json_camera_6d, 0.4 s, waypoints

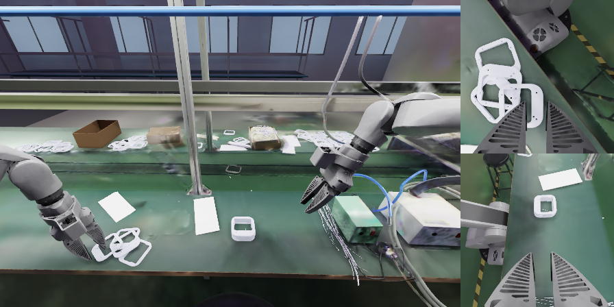R 259 175 627, -41 79 45, -1 -50 87, 33. L -456 330 630, 13 86 50, -62 46 -63, 38. Base. Camera 627, 0 -86 -50
{"right": {"position": [0.259, 0.175, 0.627], "rotation": [-0.912, -0.351, -0.211, -0.007, -0.501, 0.866], "gripper": 0.033}, "left": {"position": [-0.456, 0.330, 0.630], "rotation": [0.772, 0.231, -0.592, -0.622, 0.464, -0.630], "gripper": 0.038}, "base": [0.000, 0.000, 0.000]}

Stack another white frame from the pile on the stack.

{"right": {"position": [0.259, 0.175, 0.627], "rotation": [-0.913, -0.350, -0.210, -0.008, -0.500, 0.866], "gripper": 0.033}, "left": {"position": [-0.456, 0.334, 0.632], "rotation": [0.772, 0.231, -0.592, -0.623, 0.463, -0.631], "gripper": 0.038}, "base": [0.000, 0.000, 0.000]}
